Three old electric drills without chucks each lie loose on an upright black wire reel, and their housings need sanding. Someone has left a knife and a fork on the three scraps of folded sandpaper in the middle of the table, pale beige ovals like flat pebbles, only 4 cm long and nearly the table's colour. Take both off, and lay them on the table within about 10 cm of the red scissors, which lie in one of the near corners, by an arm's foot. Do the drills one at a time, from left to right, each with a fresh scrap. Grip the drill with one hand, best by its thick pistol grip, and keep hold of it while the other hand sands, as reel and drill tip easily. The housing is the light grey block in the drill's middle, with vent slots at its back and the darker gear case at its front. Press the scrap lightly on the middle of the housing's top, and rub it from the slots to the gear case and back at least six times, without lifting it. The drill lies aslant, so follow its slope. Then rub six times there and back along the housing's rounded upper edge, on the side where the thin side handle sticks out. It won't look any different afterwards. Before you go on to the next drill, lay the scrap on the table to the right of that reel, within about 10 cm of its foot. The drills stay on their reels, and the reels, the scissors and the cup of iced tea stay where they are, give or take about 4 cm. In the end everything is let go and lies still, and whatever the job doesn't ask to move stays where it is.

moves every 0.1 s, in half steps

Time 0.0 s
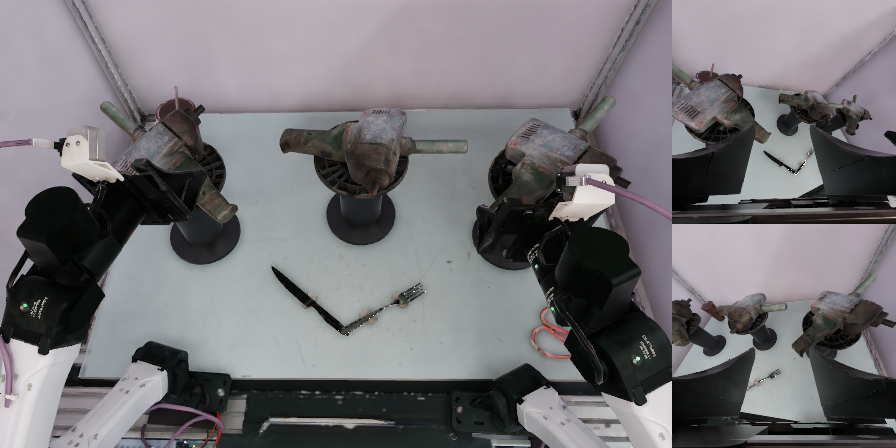C558 R557647349489515598598519508086 L437642362531509595588459475085

R484514498496488492460
R470530496492476481460
R455546495488466473472
R447556493486458469500
R442560493485454468500
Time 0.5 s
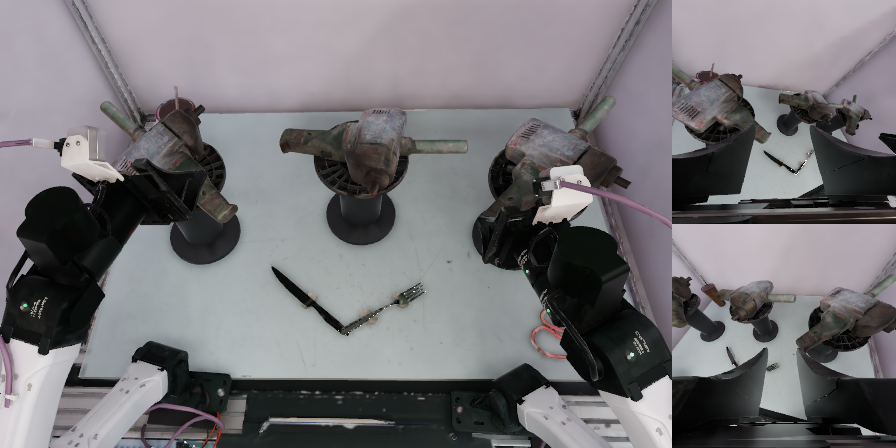C558 R552652349478522595597510520046 L437642362531509595588459475085

R442562493486452466500
R441562491486452466500
R440564489486450466500
R442560490488450467500
R445560489488450467500
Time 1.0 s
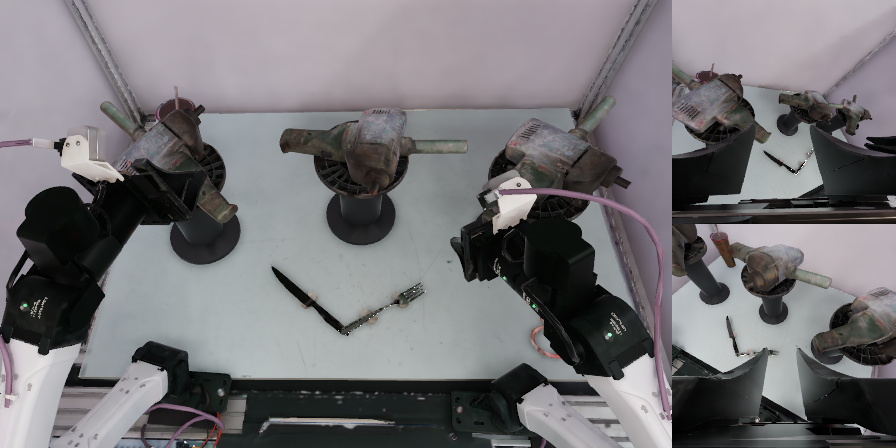C558 R542664348459536584589496545046 L437642362531509595588459475085

R445560489489450469500
R444560487489450469500
R444560487489450469500
R446558485490450471500
R448558485491448473500
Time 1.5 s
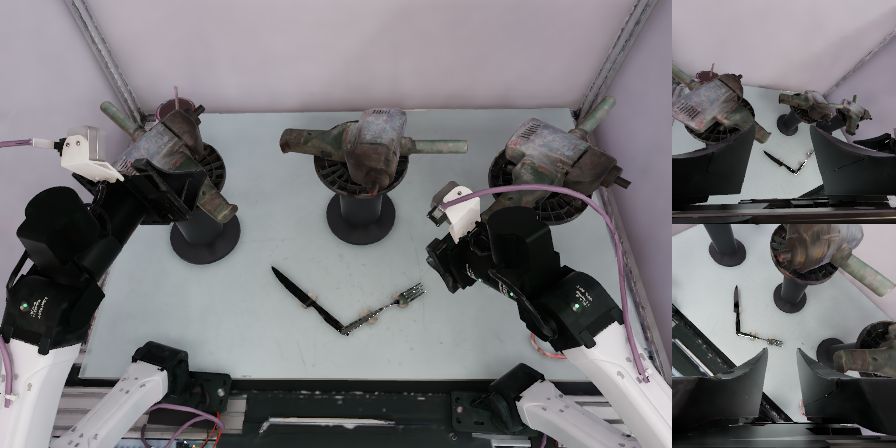C558 R532675347446552566571486569046 L437642362531509595588459475085

R450560483490448474500
R451560479491446475500
R449562478490446477500
R451564474490446477500
R453564476490446480500
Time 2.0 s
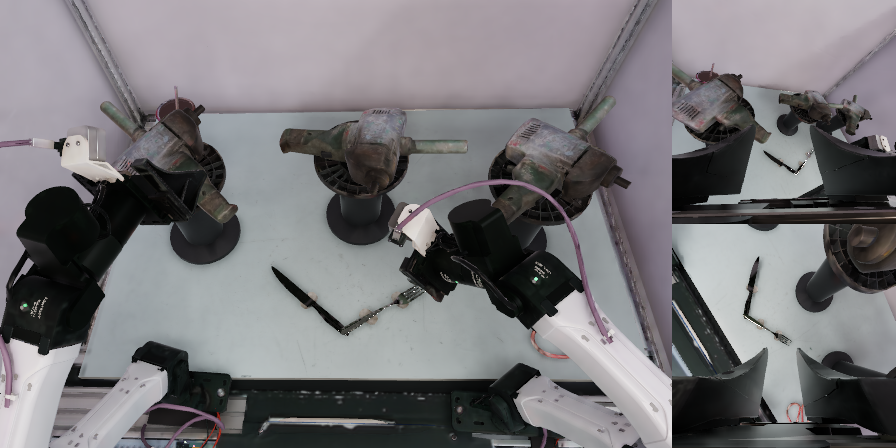C558 R523687345439566545546483587046 L437642362531509595588459475085

R454564474490444480500
R456566475489444481500
R456560475491444483500
R455558477491444483500
R453556476491444483500
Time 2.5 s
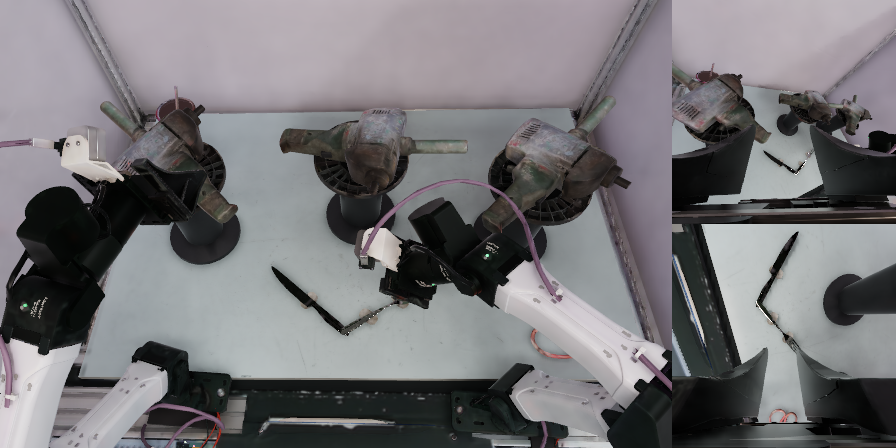C558 R516701343440578520516487598046 L437642362531509595588459475085

R452554477492444484500
R449548480494442485500
R448540485494442488500
R446536485495442491500
R445538482495444491500
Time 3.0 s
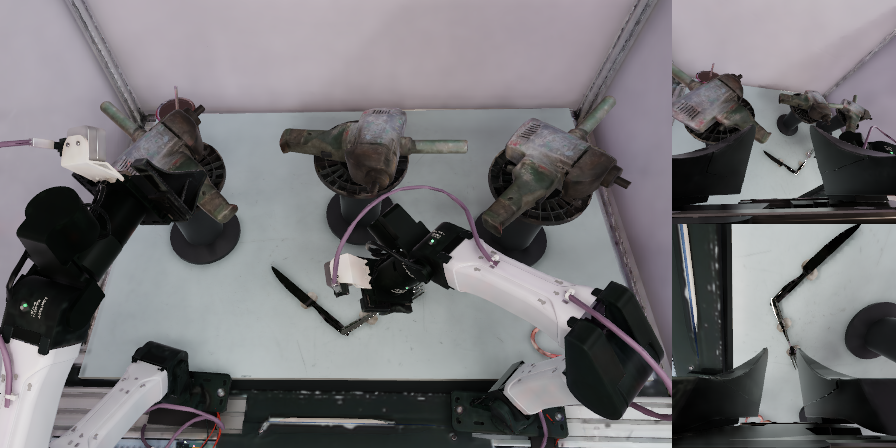C558 R508715340449586496484494598046 L437642362531509595588459475085

R451540479493446492500
R456536478492452494500
R462528480492460497500
R472512483494472501500
R477506484496478502500
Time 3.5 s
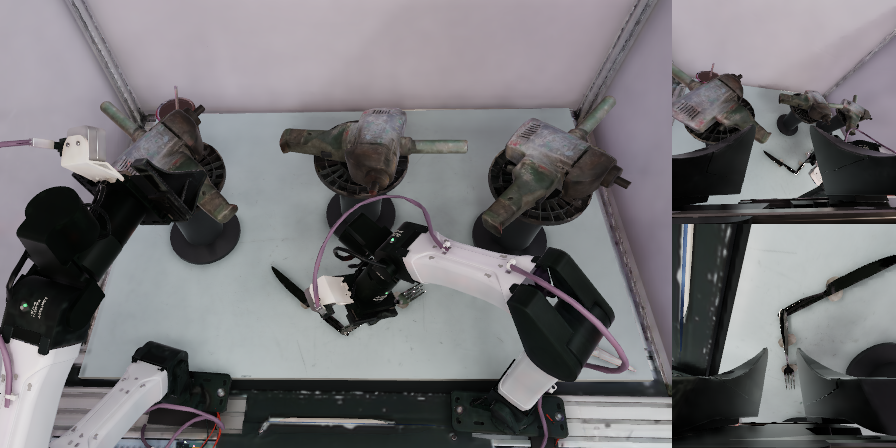C558 R502724338458589483462500593046 L437642362531509595588459475085

R481504485495482503500
R481508485493484502500
R480508487493486502500
R479504488495486503500
R477502490496488505500
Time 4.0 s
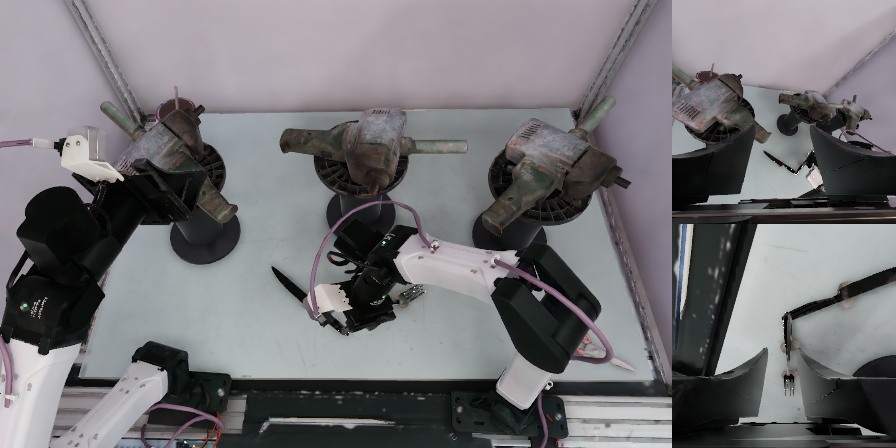C558 R502728337462590479456503590046 L437642362531509595588459475085

R476500491496488505500
R477500490496490505500
R481496492496490505500
R482490494495492506500
R484488495495494506500
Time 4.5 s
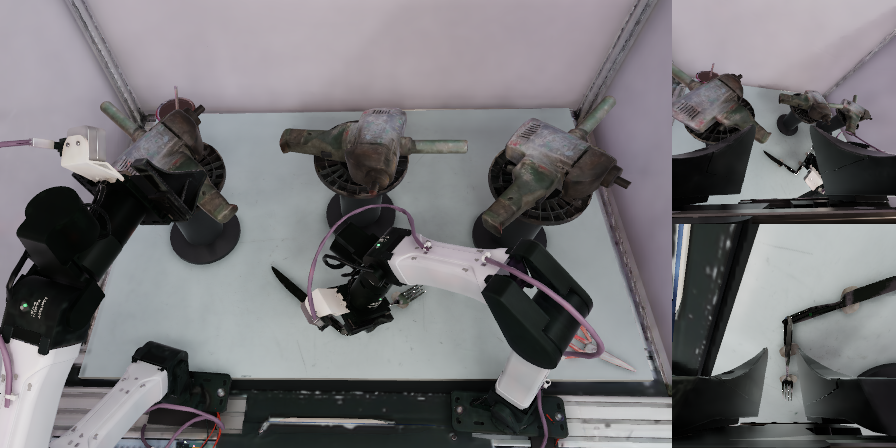C558 R501730336463590477453503588046 L437642362531509595588459475085

R485486493495494506500
R485488493496496505500
R485486493496496505500
R488488493496496505500
R493494492
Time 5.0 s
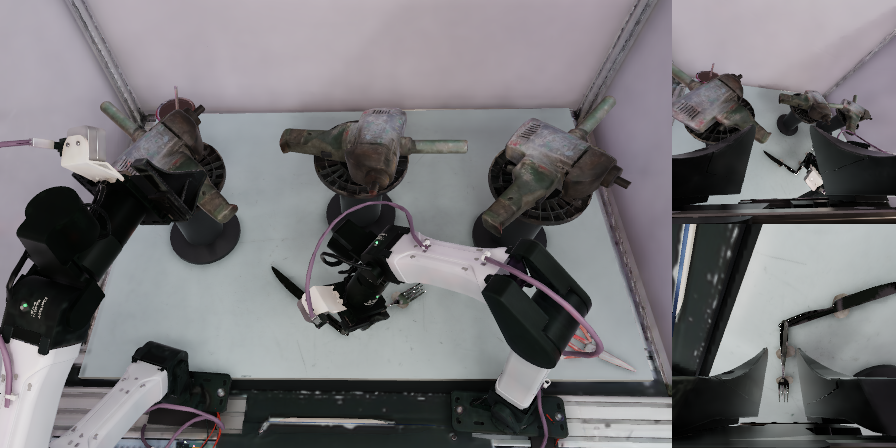C558 R498728336460589477452502588046 L437642362531509595588459475085

R501500493
R503502492
R504502495
R505502497
R504502498
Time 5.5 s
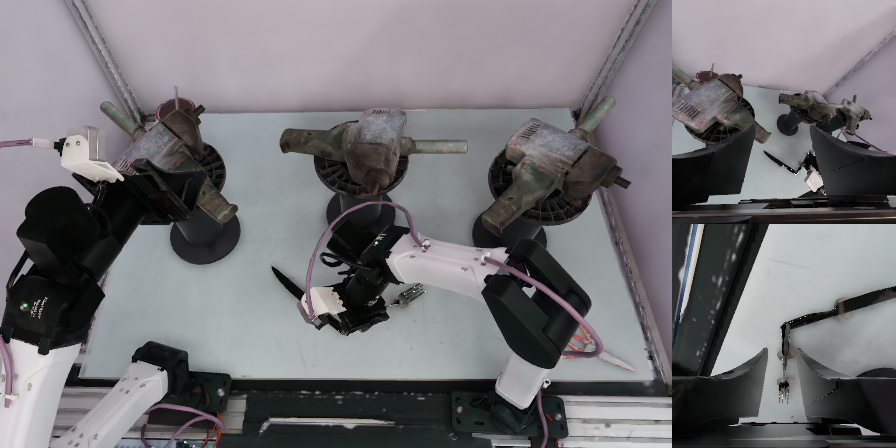C558 R498728336460588475451503587046 L437642362531509595588459475085

hold
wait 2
R492514504497502508495
R485524506493502515495
R478532508492502519500
R485528506495502516500
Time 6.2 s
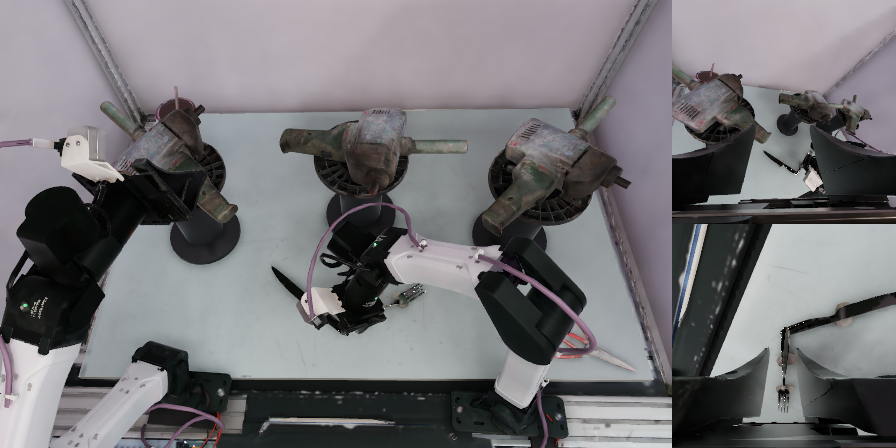C558 R496731335457586472451504587041 L437642362531509595588459475085

R492526507497502510500
R496522505498502509500
R501526506
R506530502
R508528503
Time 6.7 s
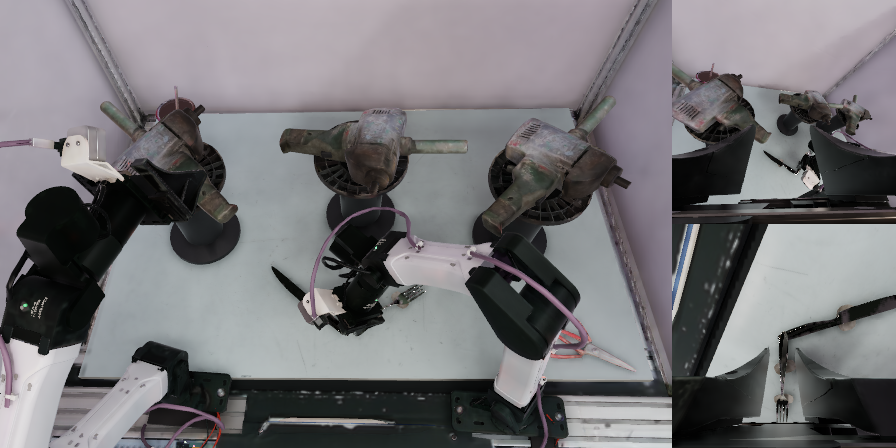C558 R496734335454584471451504587041 L437642362531509595588459475085

R508526503
R506524505499502502500
R505520504
R505514504
R505508504
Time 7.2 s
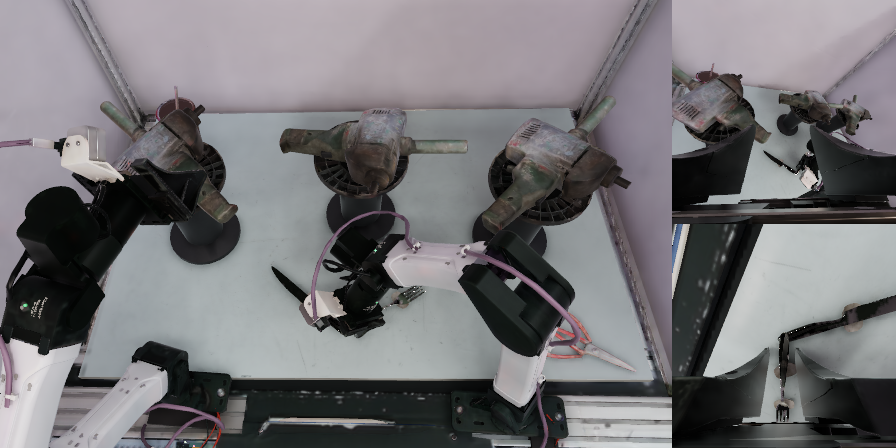C558 R496737335455584470451504587041 L437642362531509595588459475085

R505506504
R505506504
R505506504
R503506502
R503504500
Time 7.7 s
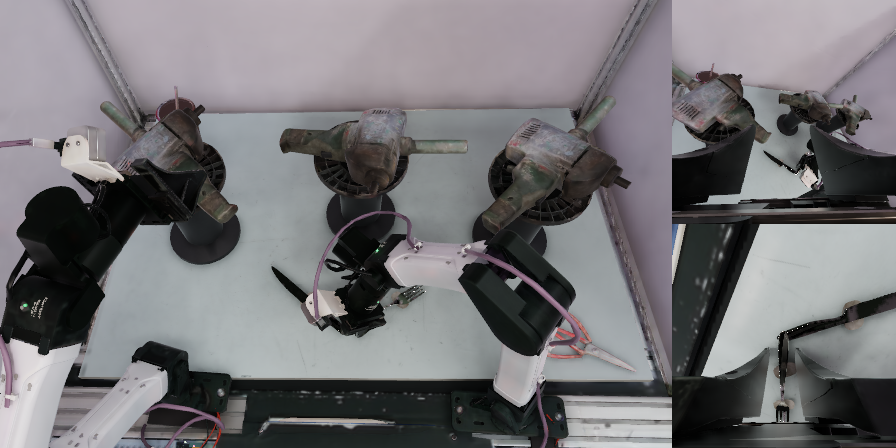C558 R496738336454584471452504587041 L437642362531509595588459475085

hold
hold
hold
hold
R500500500500502500460
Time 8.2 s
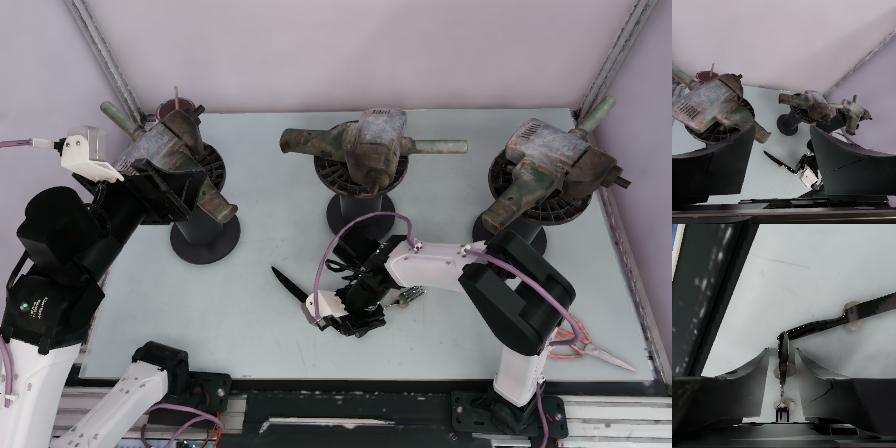C558 R496738336453583471452504587041 L437642362531509595588459475085

R500500500500500500460
R500500500500502500475
R501500498500500500487
R501500498500500500487
R500500500500500500487
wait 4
R508476496495510496490
R516452490488518493490
R526444487480530490490
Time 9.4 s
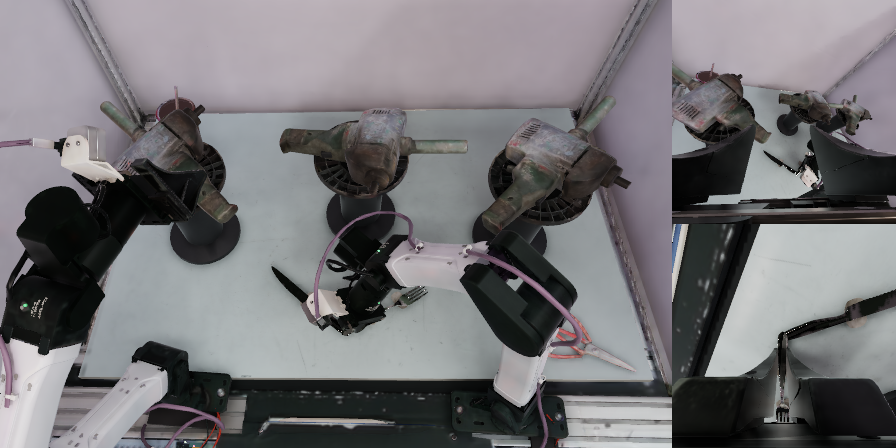C558 R498737335454584470455507589014 L437642362531509595588459475085

R528440487476538489490
R527446488473544486490
R528454487471548485490
R527458485470548484490
R527460485471550485490
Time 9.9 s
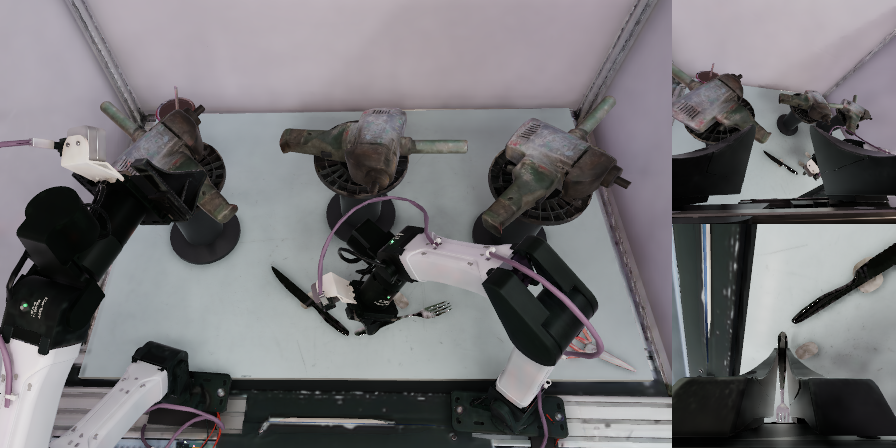C558 R504731333454583469480524595014 L437642362531509595588459475085

R527462485471548485490
R528464484470548484490
R529468482468548482490
R530472481466550481490
R529472482468550480490
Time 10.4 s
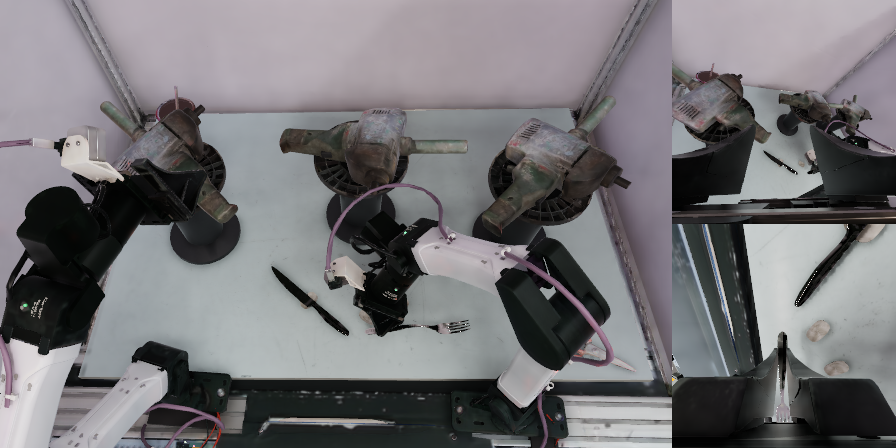C558 R509728332453582469506539592014 L437642362531509595588459475085

R528474484468548480490
R530476485469548478490
R531478489469548478490
R532478495470548476490
R531480499471548475490
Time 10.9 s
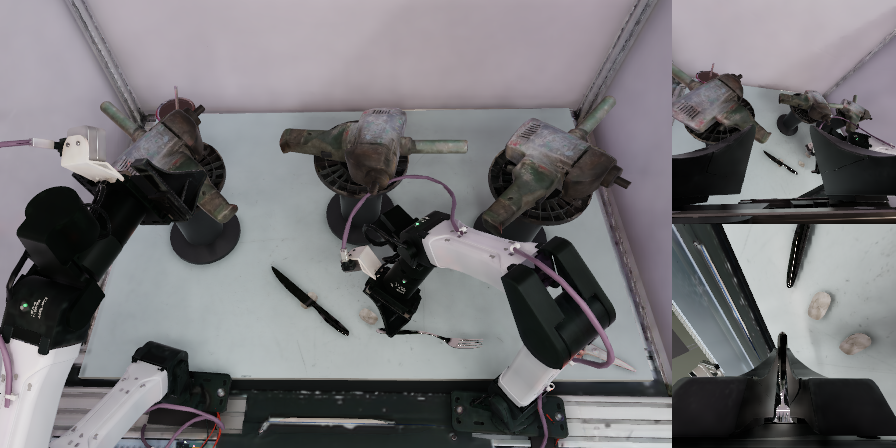C558 R515727332453582468539552576014 L437642362531509595588459475085

R532482505471546472490
R533484510472546471490
R533486516474546469490
R536490518474546465490
R539490515476544463490
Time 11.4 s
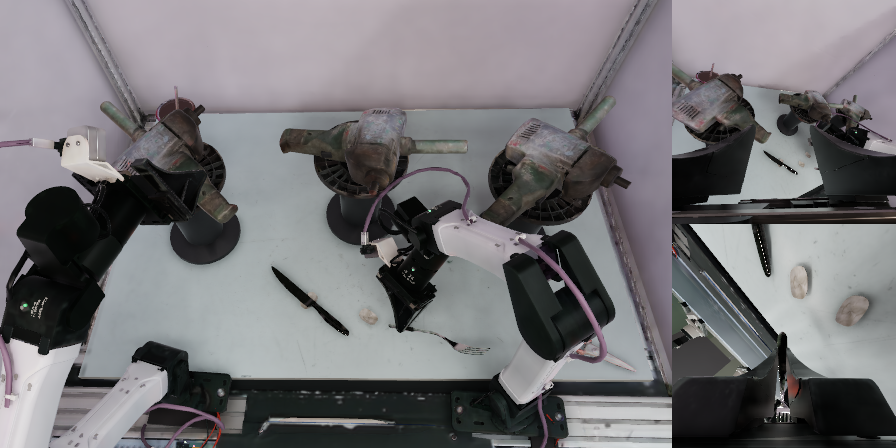C558 R520726333454583468562556556014 L437642362531509595588459475085

R541488512477544461490
R541486507480546461490
R540484501480546461490
R539480493483548461490
R538476487485548460490
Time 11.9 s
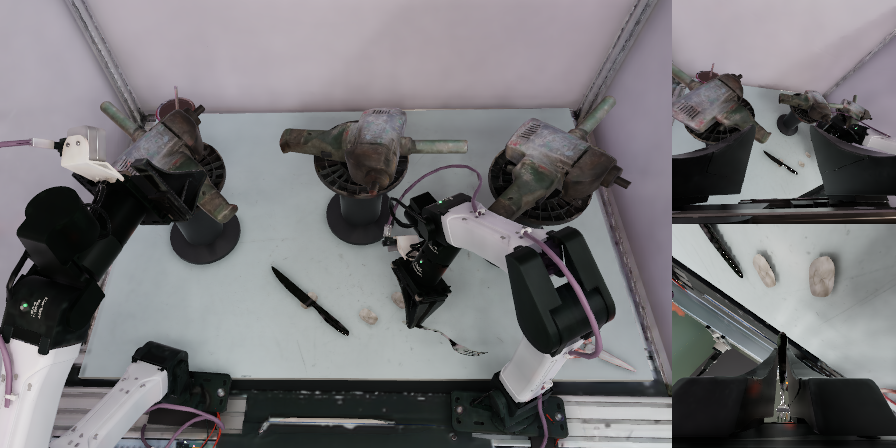C558 R526725335461586468582548530014 L437642362531509595588459475085

R539472480490550461490
R538470471493552461490
R543474462493554461490
R543478458493554461490
R543484458494556462490
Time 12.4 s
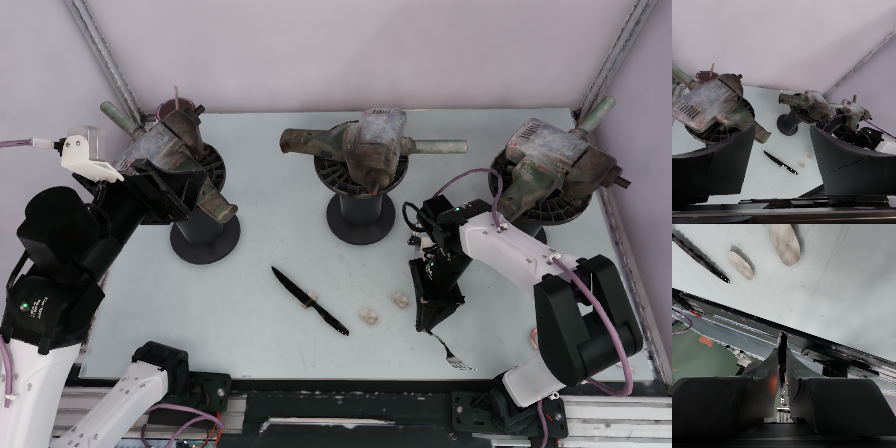C558 R532721331468592478594533500014 L437642362531509595588459475085

R545486459496556463490
R547490463499558466490
R547492466500558467490
R550498468502560468490
R552500472501560470490
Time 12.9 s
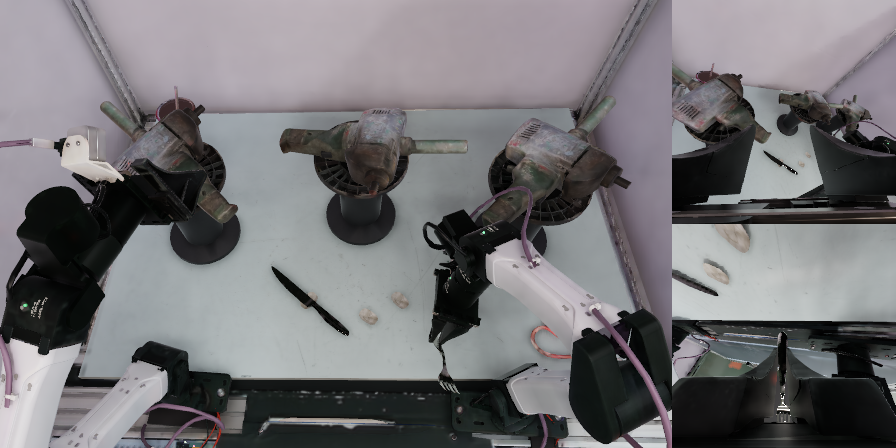C558 R538719325474596490593522470014 L437642362531509595588459475085

R556502478501560470490
R558504482502560471490
R562504486504558470490
R567504486504558470490
R573502491501558470490
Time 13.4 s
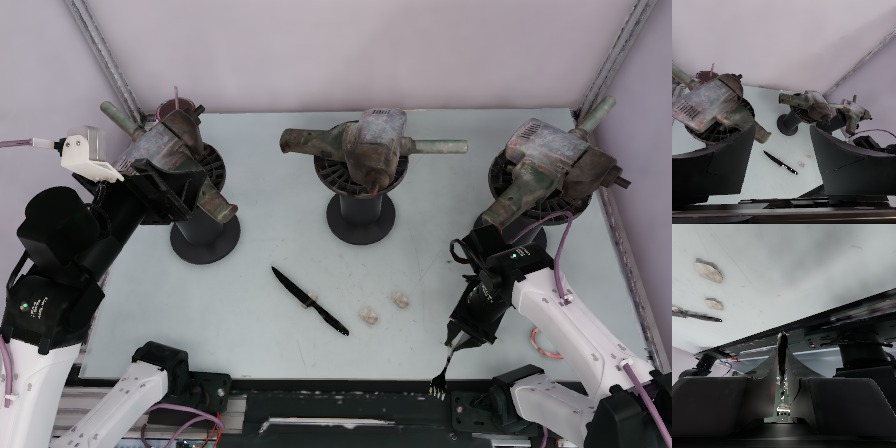C558 R546718322482598502579516441014 L437642362531509595588459475085

R577502492499556469490
R582500493498556468490
R583498494495554468490
R586496494493552467490
R588494495492552468490
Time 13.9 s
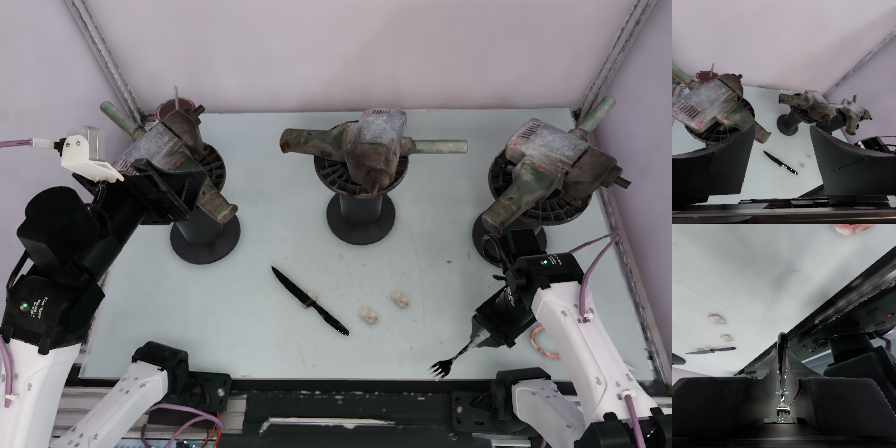C558 R559718323495600506555508417014 L437642362531509595588459475085

R588490498490550467490
R588484501492550468490
R587482505490548467490
R588478508492548468490
R588482511489550469490
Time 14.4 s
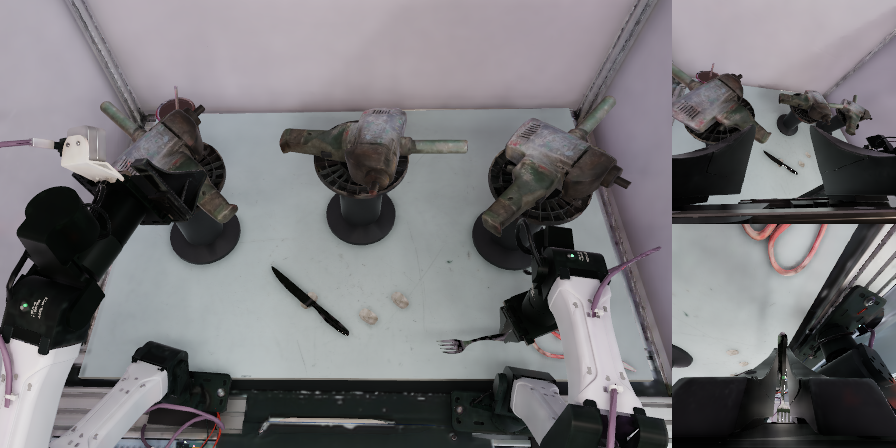C558 R571718324507600503529500404014 L437642362531509595588459475085

R588486511489550469490
R590488515489550469490
R590490518490550467490
R595492522494550465490
R598496524494552465490
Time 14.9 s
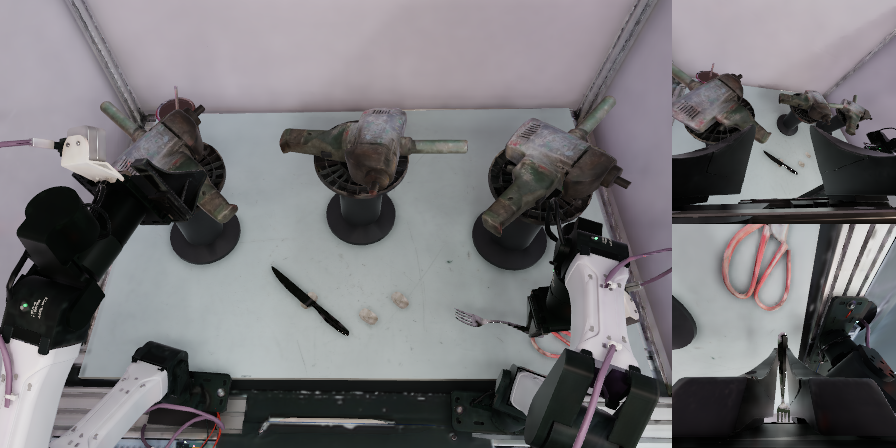C558 R585719325517598489495490401014 L437642362531509595588459475085

R599500522494552462490
R601502524494552462490
R604506523494552462490
R606508520495552461490
R610512518494552459490
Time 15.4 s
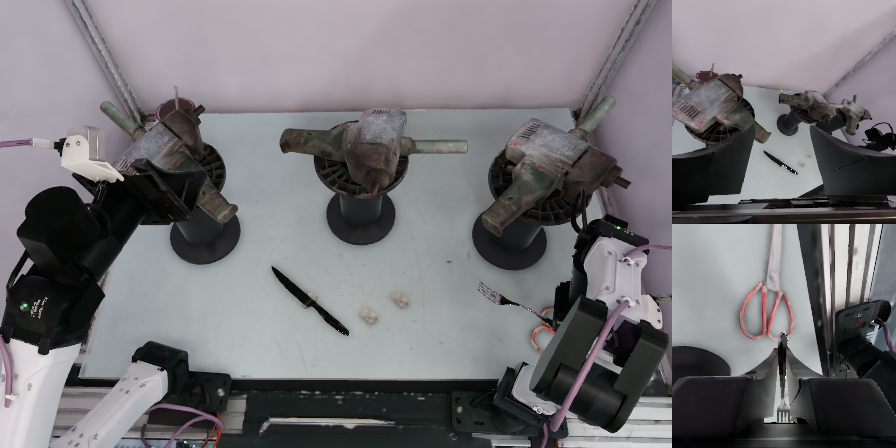C558 R598723328523595478463488408014 L437642362531509595588459475085

R609514517495550458490
R611518514493550457490
R613520512495552455490
R591508508495538461490
R585508506496534463490
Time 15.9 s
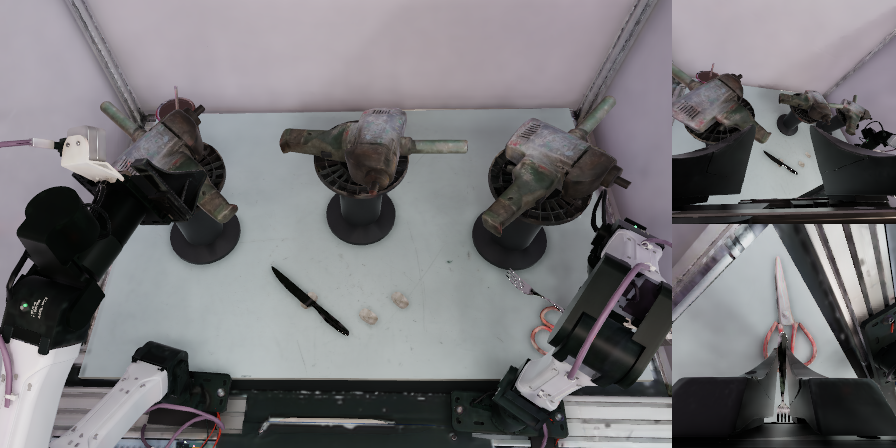C558 R611730329528590468437492423014 L437642362531509595588459475085

R577506502494528465490
R578508498493528467490
R565504498492522471490
R557502496493516474490
R548500497493512477490
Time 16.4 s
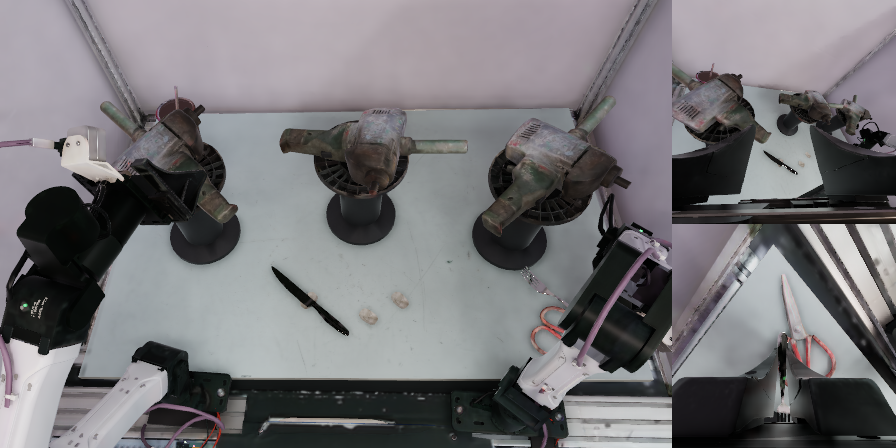C558 R618735329530588463427497432014 L437642362531509595588459475085

R545502495490510480490
R542502492489510481490
R539502490488508483490
R536500490491508483490
R536500490491506483490
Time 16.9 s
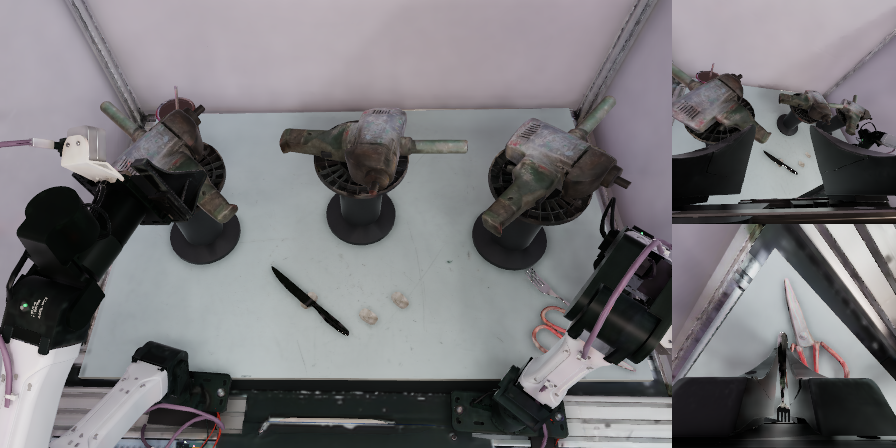C558 R620738329531587462424498435014 L437642362531509595588459475085

R536502490490506484490
R531502489488504486490
R526496487488504486490
R523494487488504486490
R523494487490502487490
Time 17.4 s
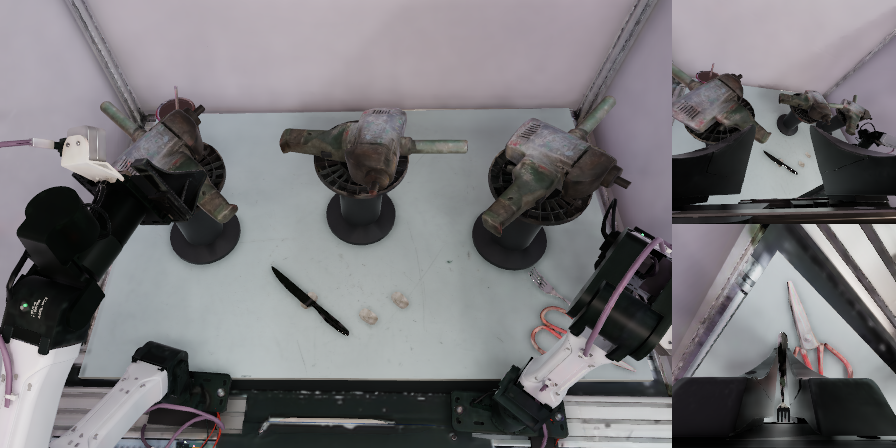C558 R621739330532587461422500437014 L437642362531509595588459475085

R523494487489502489490
R523494487489502489490
R520494488489502489490
R520494488490502490490
R520494488490500490490
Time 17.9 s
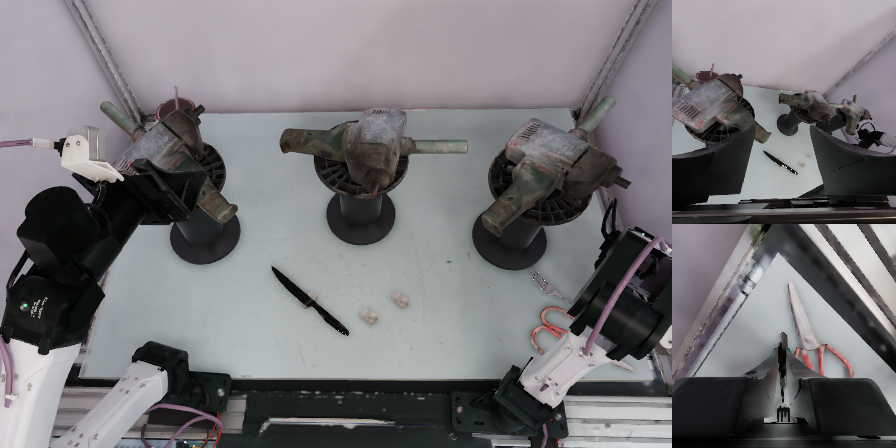C558 R622739329532586460422500437014 L437642362531509595588459475085

R519494489490500490490
R519494489490500490490
R519494489490500490514
R516494490492500491514
R512494491495500493513
R508494496
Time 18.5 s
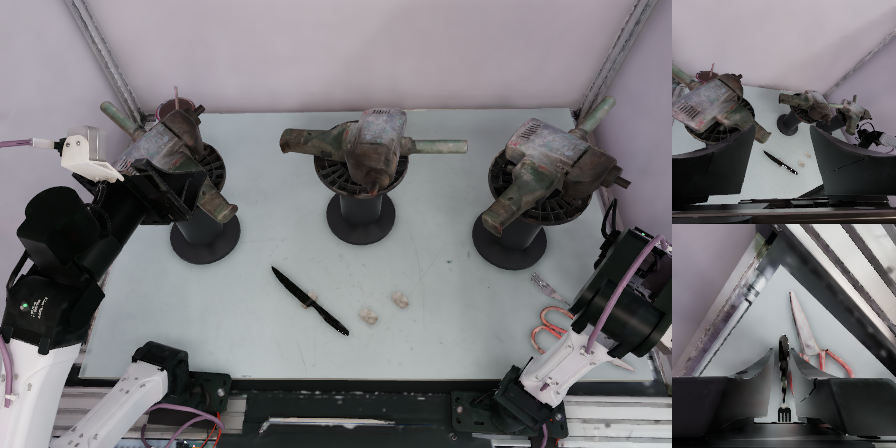C558 R624739328535583457422501437027 L437642362531509595588459475085

R504496498
R499496502
R498496503
R488472503499492507500
R478448503499484512500
R462434506499470517500
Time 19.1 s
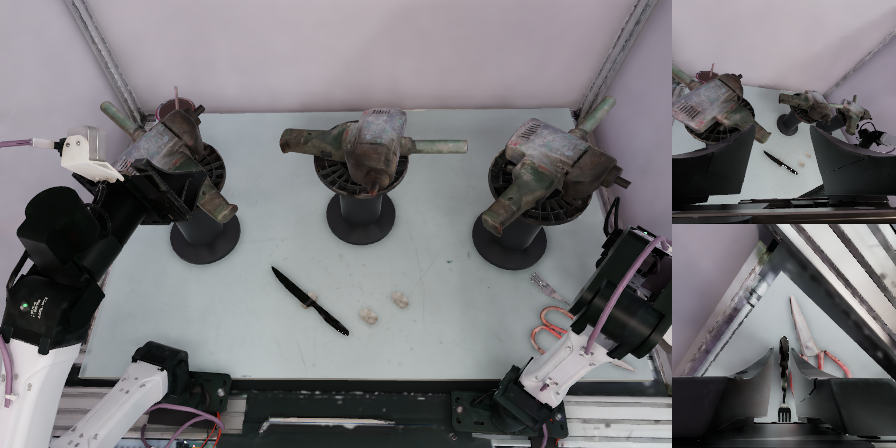C558 R624736328536582456423500436027 L437642362531509595588459475085

R450430509501458521500
R436442510502448527500
R426454510501444531500
R424464506498442532500
R421470504498440532500
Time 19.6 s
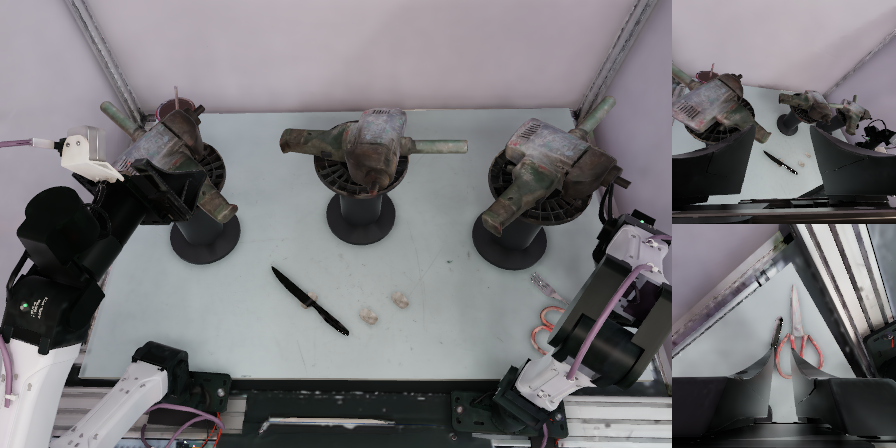C558 R618726330540586467440497420027 L437642362531509595588459475085

R419474500498440529500
R417476496496438528500
R415478492495438526500
R415480492496438525500
R416480490495438522500
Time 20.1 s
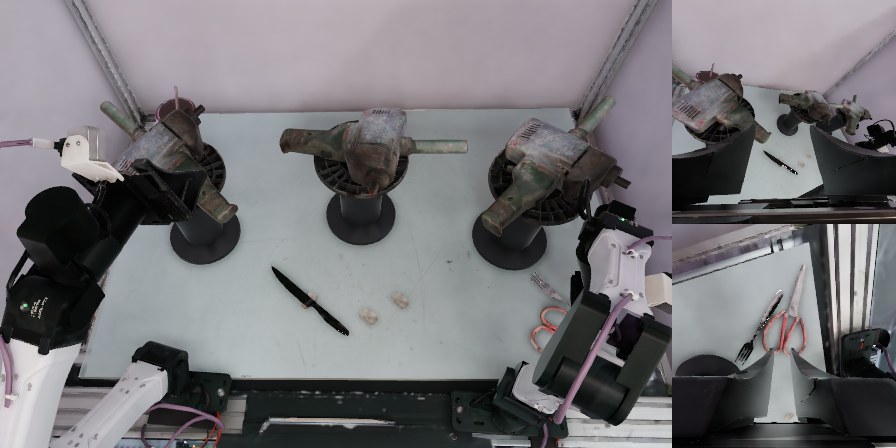C558 R607718332542589483474493404027 L437642362531509595588459475085

R415480489494438521500
R413478487495438516500
R412476486494438513500
R410474485495440509500
R410470485495442506500
